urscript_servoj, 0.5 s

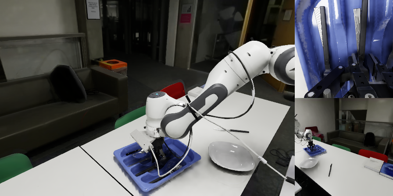R joints 14 44 9 -95 -9 137 134, 621 254 43, -3 -2 -100, 96 -27 -2, 23. Camera 205 782 668, 61 -68 -41, -73 -68 3
servoj([0.2494, 0.7599, 0.1593, -1.6623, -0.1582, 2.3915, 2.3307])
rq_move(186)

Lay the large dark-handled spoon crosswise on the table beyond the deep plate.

servoj([0.2562, 0.7970, 0.1503, -1.6576, -0.1651, 2.4532, 2.3264])
rq_move(185)
